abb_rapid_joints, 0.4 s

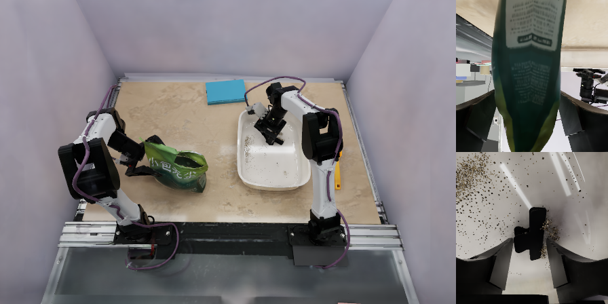R joints 16 130 103 -59 -12 -41, 404 -177 22, 0 21 -98, 84 -53 -12, 53. L joints 16 94 65 -85 36 -56, 212 237 149, -18 -66 -73, 98 -21 -5, 88. Camera -179 9 929, 49 0 -87, 1 -100 0
T_ROB_R: MoveAbsJ [15.5,129.6,102.7,-59.0,-12.0,-41.3], vmax, fine, tool0;
T_ROB_R: g_MoveTo 53.5;
T_ROB_L: MoveAbsJ [15.6,94.4,65.2,-84.8,35.6,-55.6], vmax, fine, tool0;
T_ROB_L: g_MoveTo 88.1;

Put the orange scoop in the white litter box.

T_ROB_R: MoveAbsJ [14.3,125.3,111.9,-71.2,-12.4,-40.4], vmax, fine, tool0;
T_ROB_R: g_MoveTo 54.0;
T_ROB_L: g_MoveTo 88.2;
